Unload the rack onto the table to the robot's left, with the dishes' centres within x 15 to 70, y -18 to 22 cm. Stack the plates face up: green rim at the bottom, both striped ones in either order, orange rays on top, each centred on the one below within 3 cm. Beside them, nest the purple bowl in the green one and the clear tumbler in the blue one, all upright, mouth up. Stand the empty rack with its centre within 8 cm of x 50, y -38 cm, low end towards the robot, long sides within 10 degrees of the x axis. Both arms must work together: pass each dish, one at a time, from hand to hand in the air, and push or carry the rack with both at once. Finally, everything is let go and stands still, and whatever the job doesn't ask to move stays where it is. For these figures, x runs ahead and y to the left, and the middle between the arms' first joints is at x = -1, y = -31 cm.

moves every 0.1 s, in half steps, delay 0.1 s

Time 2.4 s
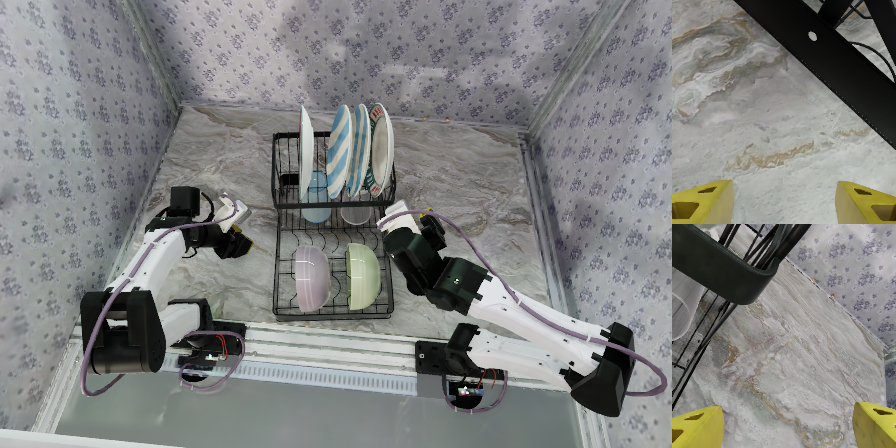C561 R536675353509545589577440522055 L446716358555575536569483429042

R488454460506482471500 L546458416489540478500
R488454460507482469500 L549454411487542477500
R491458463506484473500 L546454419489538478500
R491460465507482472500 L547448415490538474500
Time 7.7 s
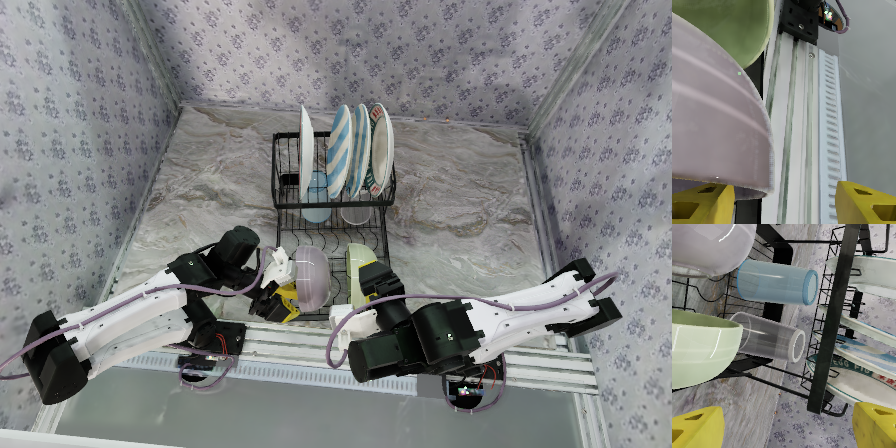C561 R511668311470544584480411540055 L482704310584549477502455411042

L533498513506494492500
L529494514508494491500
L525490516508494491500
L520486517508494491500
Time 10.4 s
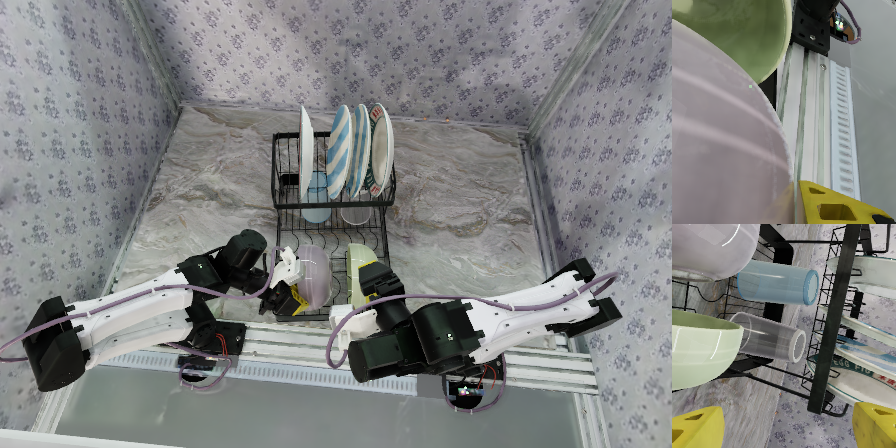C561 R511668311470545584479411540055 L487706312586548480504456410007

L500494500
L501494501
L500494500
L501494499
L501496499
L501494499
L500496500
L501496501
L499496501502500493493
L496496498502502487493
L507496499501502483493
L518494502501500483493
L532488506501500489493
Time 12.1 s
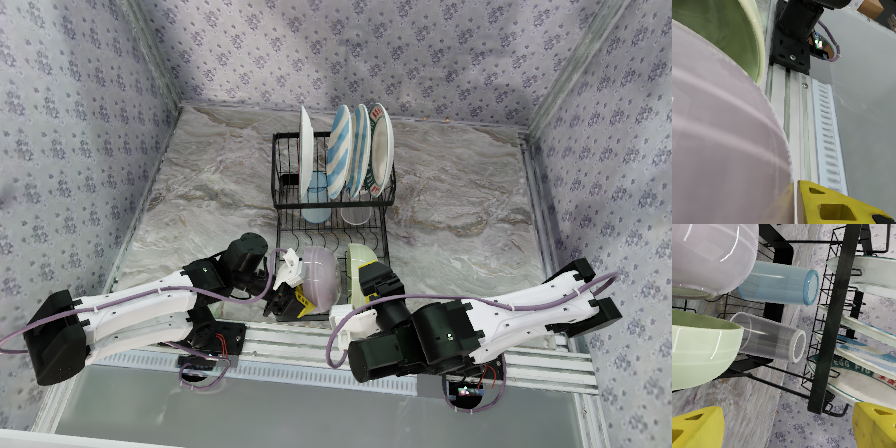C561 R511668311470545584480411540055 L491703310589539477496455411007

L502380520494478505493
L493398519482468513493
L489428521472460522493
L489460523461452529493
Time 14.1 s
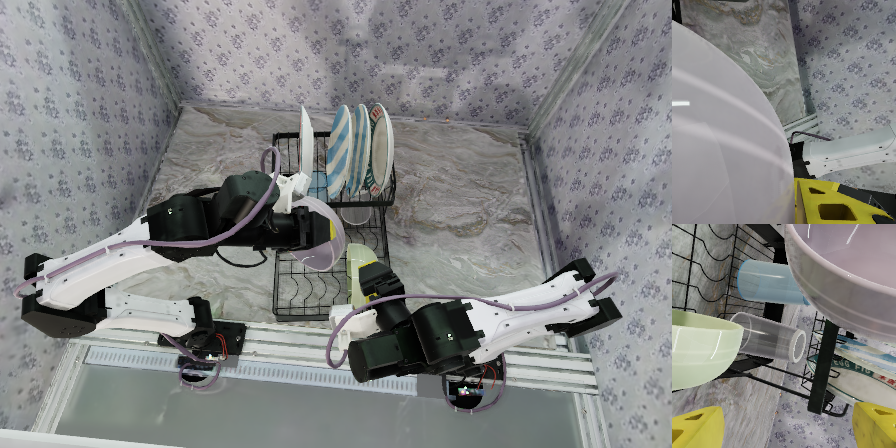C561 R511668311470545584480411540055 L504646328578555529560421486007

L536498567481428514493
L518510556488442513493
L513518550492446512493
L506520546495448515493
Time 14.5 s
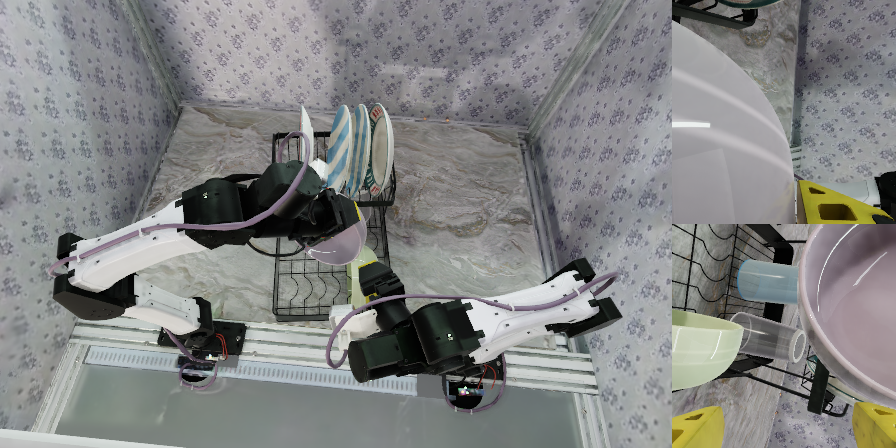C561 R511668311470545584480411540055 L512644333572559538561421507007

L513514545496450514493
L514516543498454513493
L498522540501462516493
L489526536503464516493
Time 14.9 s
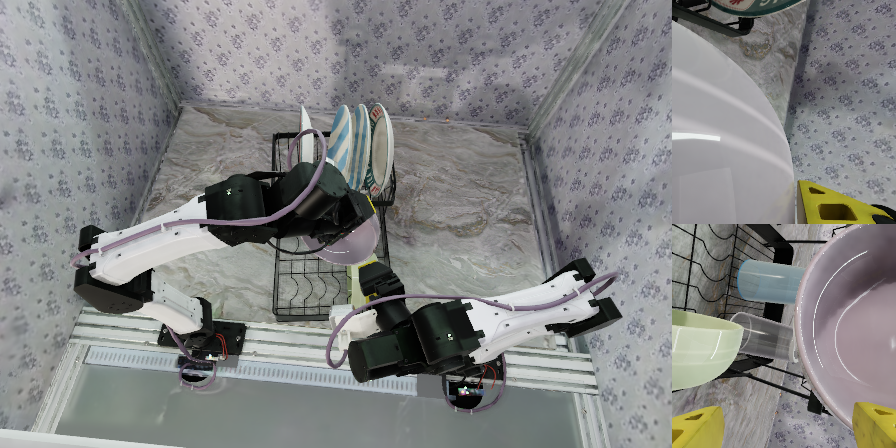C561 R511668311470545584480411540055 L518642335568560543559421517007

L490524533505468517493
L494524532505468517493
L497524532505468517493
L497526532505468517493
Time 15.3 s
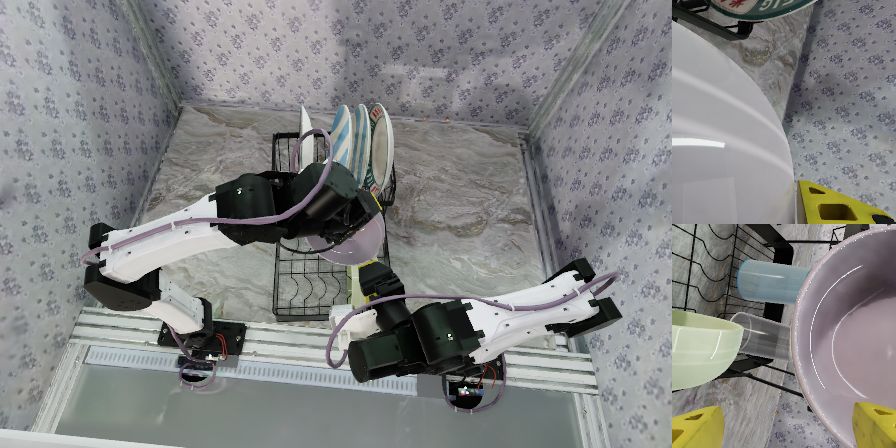C561 R511668311470545584480411540055 L521642336565560546557421523007

L493528531505470517493
L487526530507472517493
L481526530507474517493
L478524530509476519493
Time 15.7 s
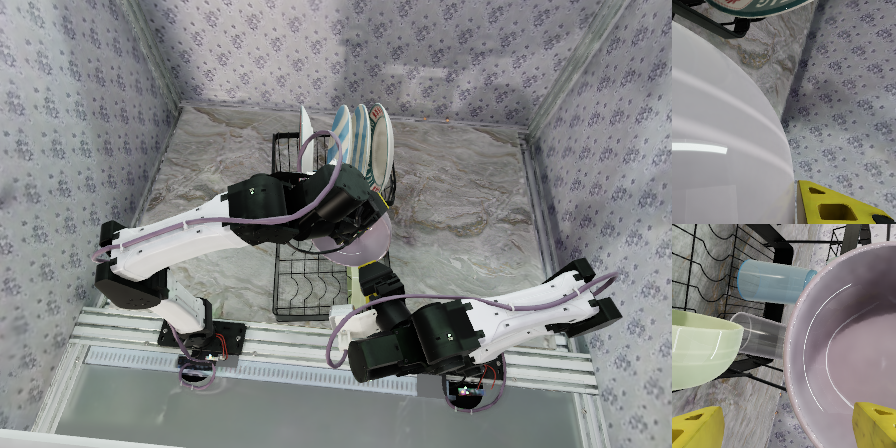C561 R511668311470545584480411540055 L523643336564561547555421527007

L477522528509478519493
L479524527509480519493
L479526527509480519493
L480526526509482519493
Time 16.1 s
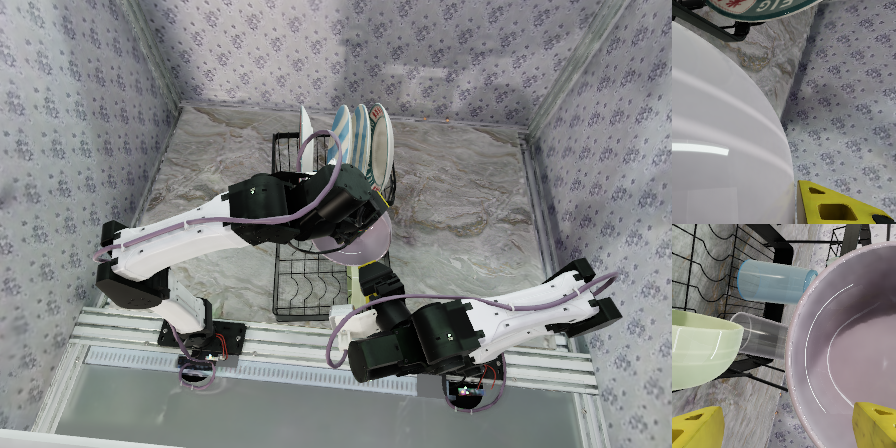C561 R511668311470545584480411540055 L523643337562561549555422528007

L479520521509484516493
L479508519508488512493
L482500513505490506493
L488496511505494503493
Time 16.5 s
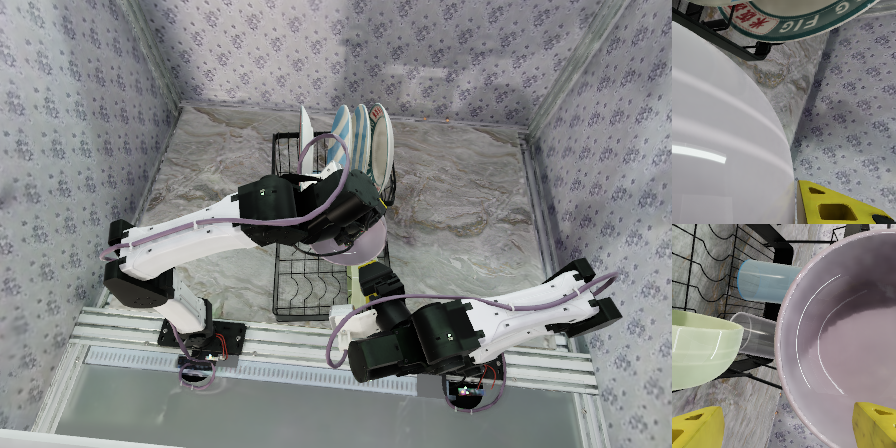C561 R511668311470545584480411540055 L521646339555564554559425529007

L495500507
L497502503
hold
hold
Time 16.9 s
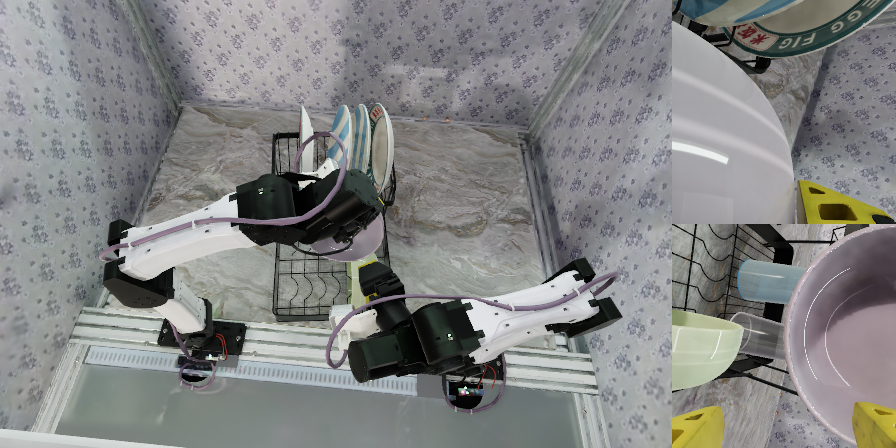C561 R511668311470545584480411540055 L520645340554563556558424529007

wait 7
R489514521501502501500
R475526541
R478526538
R474524540501498504500
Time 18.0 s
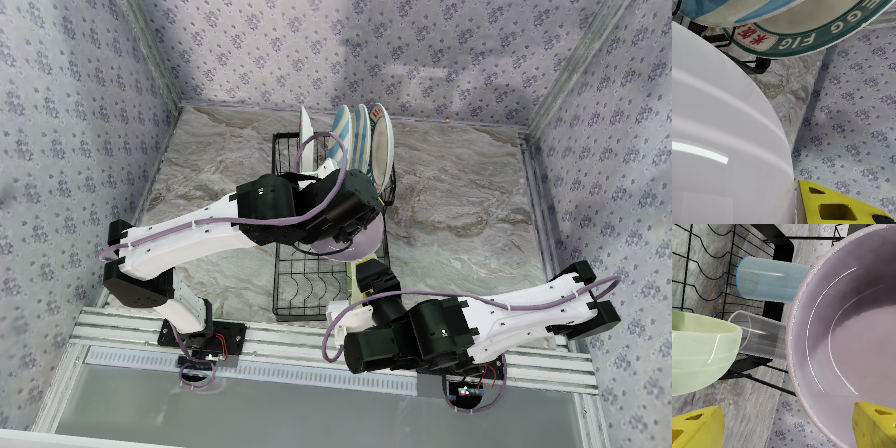C561 R510670314473544585479411540055 L520645340554563556559424529007

R471516534500496508500
R472518538500498508500
R474514531500496508500
R474510525500494508500
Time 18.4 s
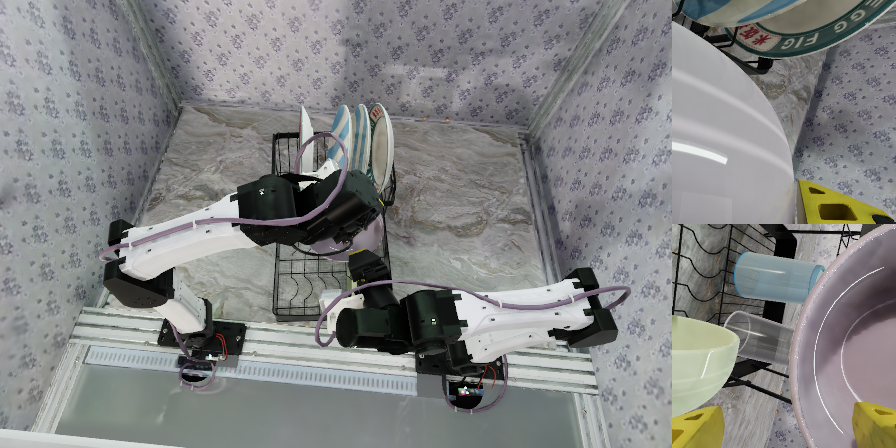C561 R507674321474544586479411540055 L520646340553564556559425529007

R479508521500494508500
R483506520500496508500
R485504519500496508500
R488506519501496507500
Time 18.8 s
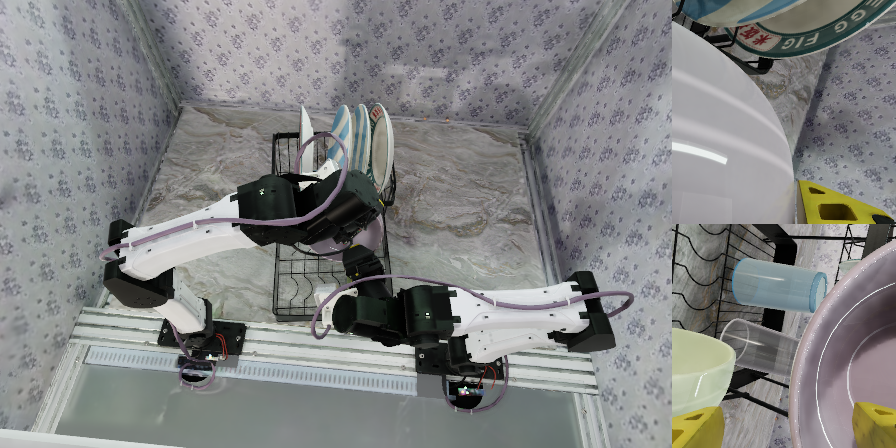C561 R505676324473545585479411540055 L520646340553564556559425529007

R488506519501496507500
R489506518501496507500
R491502511500498508500
R493500507500498508500
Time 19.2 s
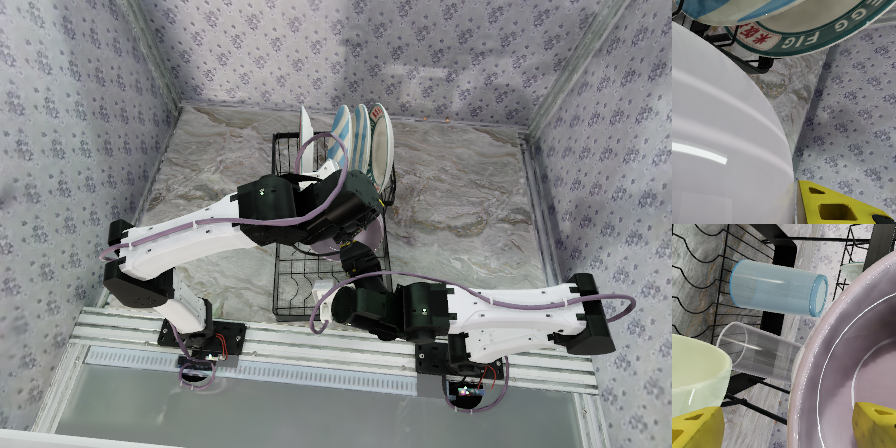C561 R504677326473544585479411540055 L520646340553564556559425529007

R494500505500498508500
R496500504500498506500
R497500505500498506500
R498500504
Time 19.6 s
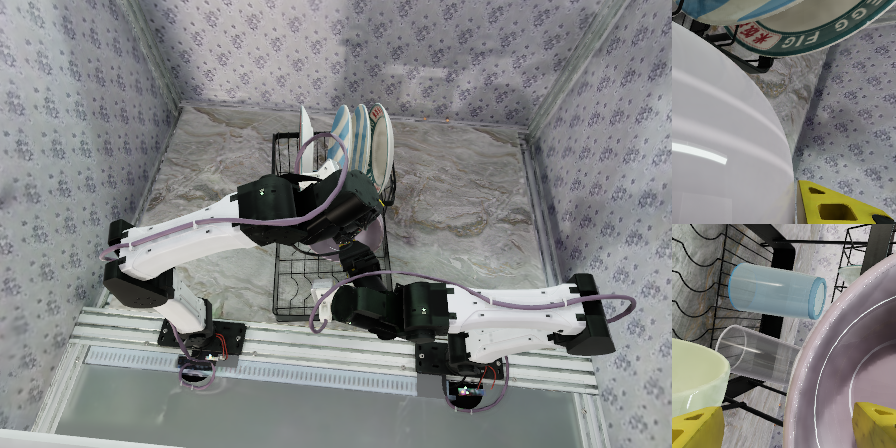C561 R503677326472544585479411540055 L520646340553564556559425529007

R498500504
hold
R499496501
hold
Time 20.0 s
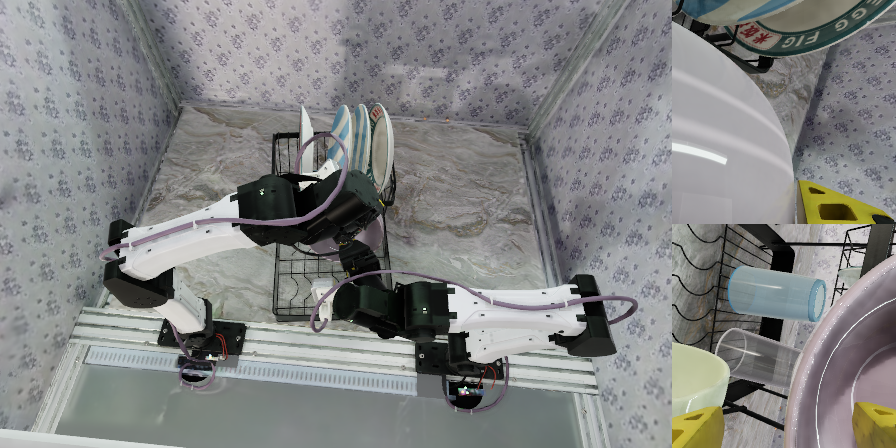C561 R503677326471544585481410540055 L520646340553564556559425529007

hold
hold
hold
R503502500500500500460
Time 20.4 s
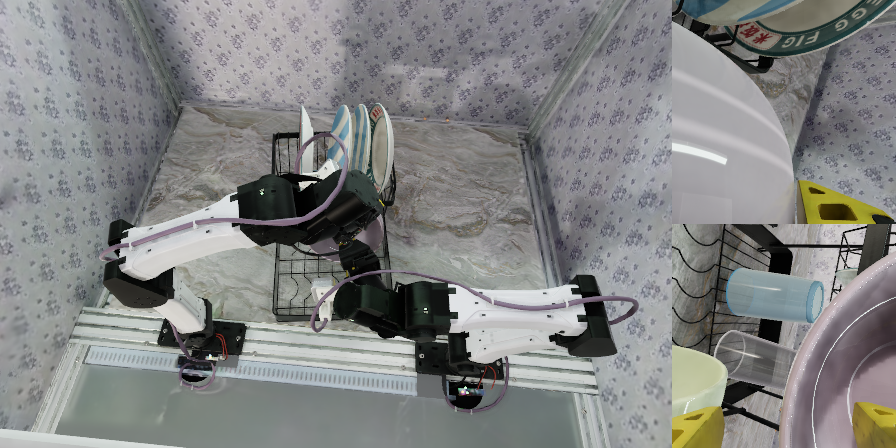C561 R503677326470544585481410539055 L520646340553564556559425529007

R503502500500500500460
R501500501500500500465
R500498500500500500484
R500500500500502500493
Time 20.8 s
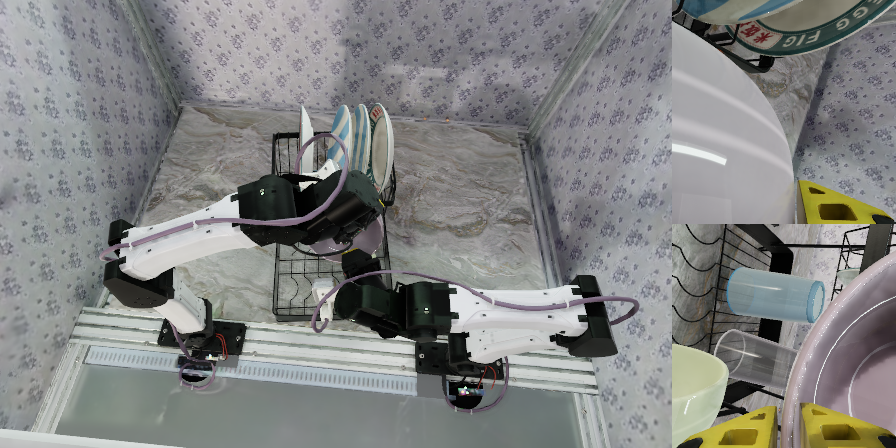C561 R503677326470544585480410539007 L520646340553564555560425529007

R501498501498504504494 L500496503
R501498501498504504494 L500496503
L501496501
L500496500
L501496501
L500496503
L499494501
L500496500
L500496500
L500496500
L499496501
L499496501
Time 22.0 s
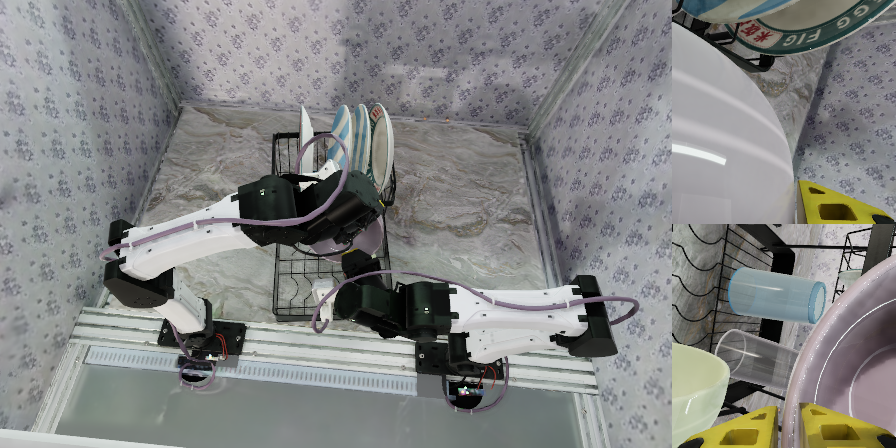C561 R503677326470544585479410539007 L520646340553564555560425529007

L499496501
hold
hold
L499496501499498499521
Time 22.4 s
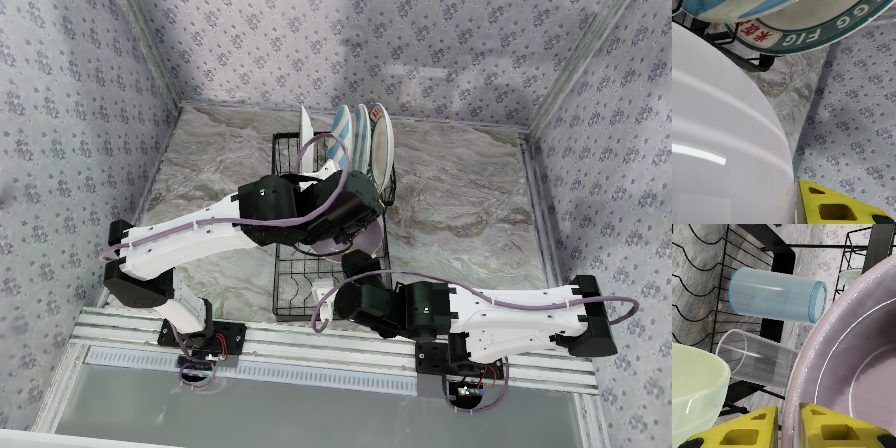C561 R503677326470544585480410540007 L520646340554564555560425529007

L499496501499498499521
L499498501499498499516
R496492501509494492494 L500516497497500505500
R493490501510492491494 L503534497495502512500
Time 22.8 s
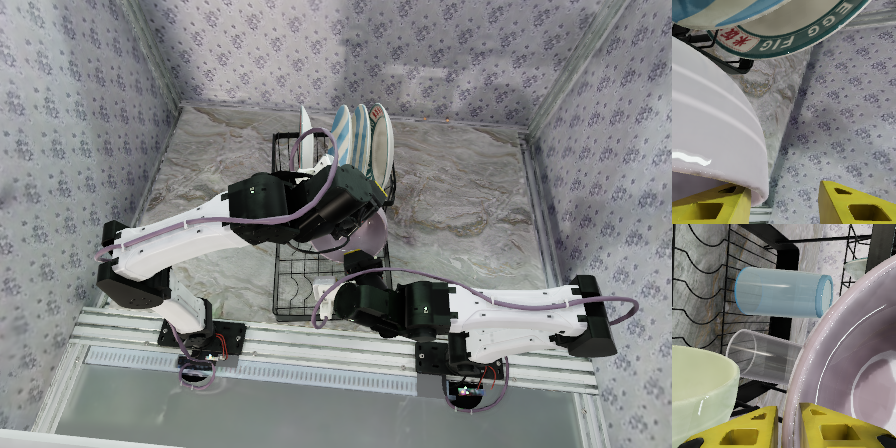C561 R504678326471546584487411544007 L520641341557559557554421528027

R493490501509492489494 L503534497495502512500
R493490501510492491494 L491518484495502512500
R493490501509492492494 L478502469495502512500
R496492501507494493494 L461482457498502510500
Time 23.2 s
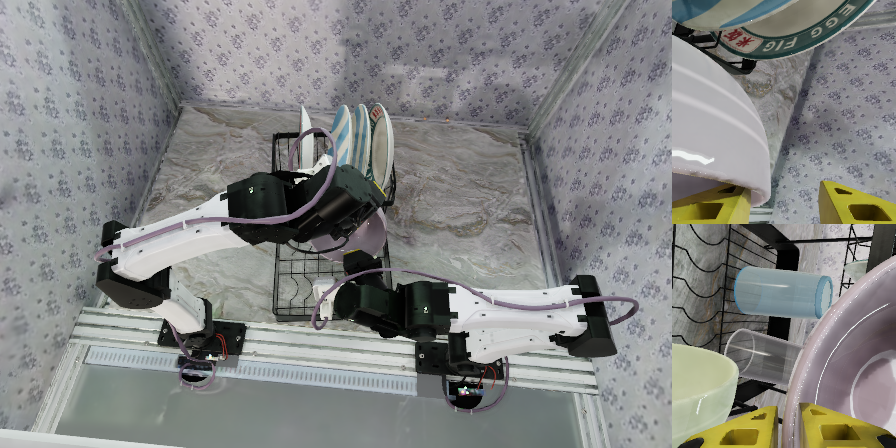C561 R504678326471545584484411542007 L519641339556561556555422529027

R499494501506496495494 L452468449501504510500
R499496501 L453478462499502511500
R516474494497496505494 L459480469508512512500
R533454486491492514494 L468486473513522512500
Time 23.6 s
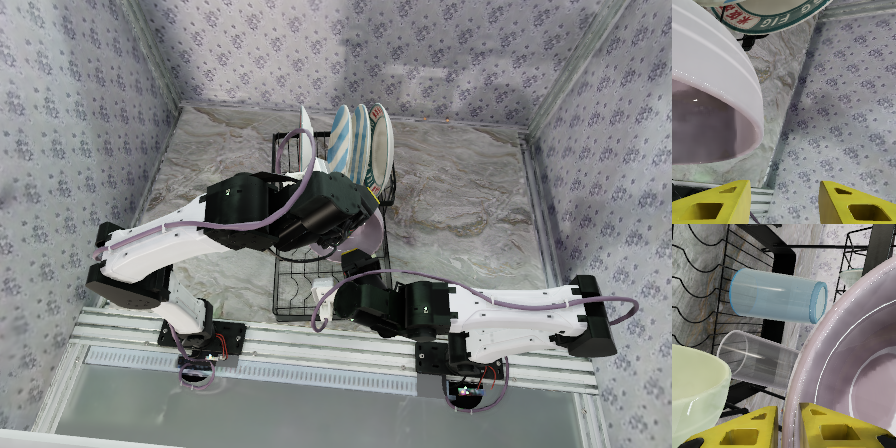C561 R503677326470544584480411540007 L515635332558560555556421527027

R556438479482490519494 L475488472518530514500
R572428476476486521494 L480488472519532512500
R578430476470486521494 L486492472518534514500
R585452475466488516494 L496500471515532514500
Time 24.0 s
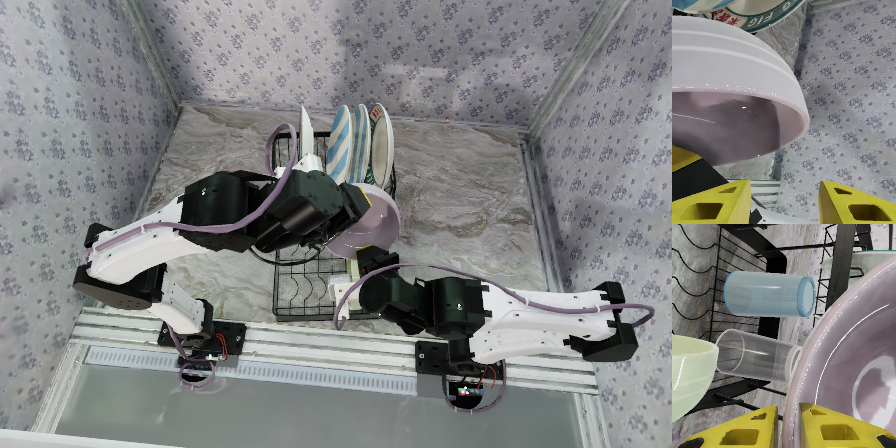C561 R512666324462545580489411544007 L512630329563557553559421514027

R590474471462488512494 L501502475512530511500
R591490467460488509494 L501502475511528509500
R590508463454494509494 L503510479511530509515
R587518460451498508494 L504520483511534509515
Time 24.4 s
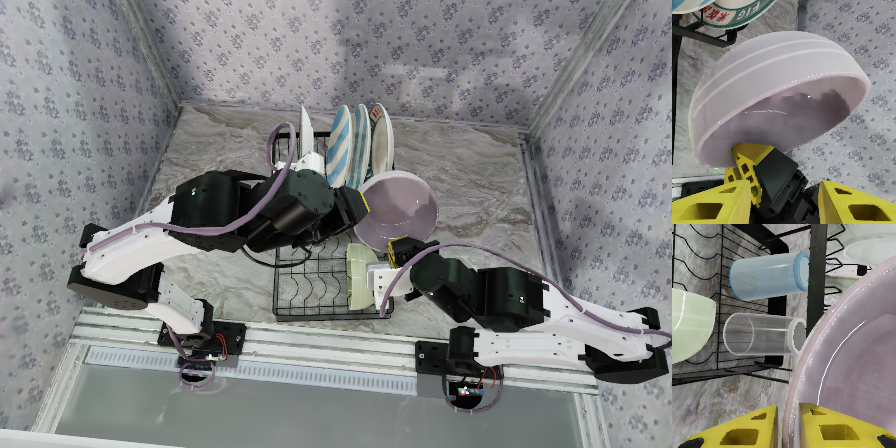C561 R525662324459552575493416554007 L511629327566557550563423505030

R565522458456496507494 L504524486508530509507
R552532459453500507494 L506532489509536510500
R541536456450504510494 L509538492512544511500
R532540464450508513494 L509550492516552512500
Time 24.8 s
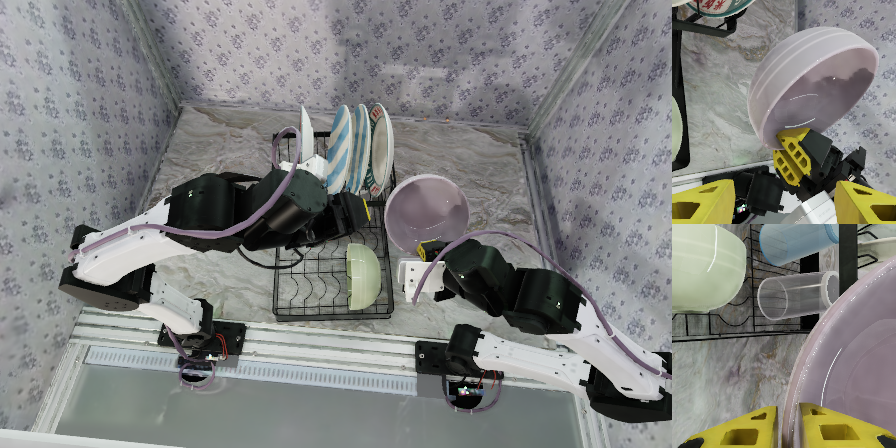C561 R538665323465564569500427568007 L511633326568558544567426494041

R523542466448512514494 L509552489521558511500
R511544474451512517494 L509552484522562507500
R500548479451510517494 L511552482522562504500
R494556490449510518494 L510554481523564501500
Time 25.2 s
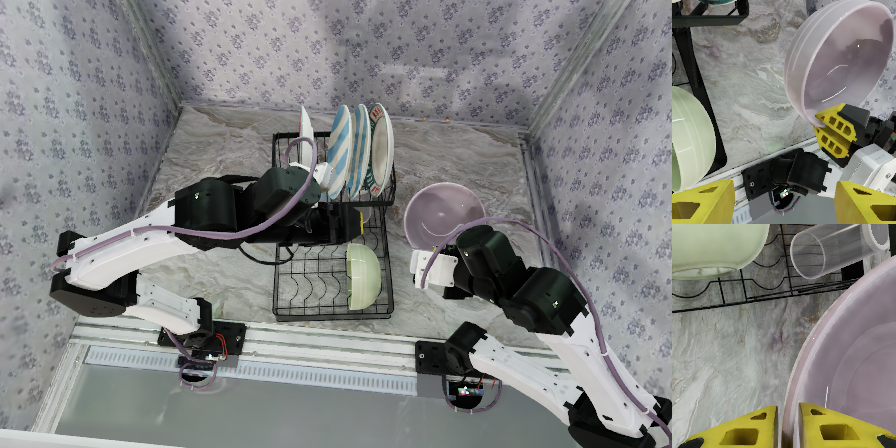C561 R546670324475576560514442580007 L509644327571562533570434474041

R490566495448510520494 L510554481524564500500
R492574500449512524494 L505558479526564499500
R490572501450512528494 L504560478526566496500
R491570505456510534494 L500560476524564494500
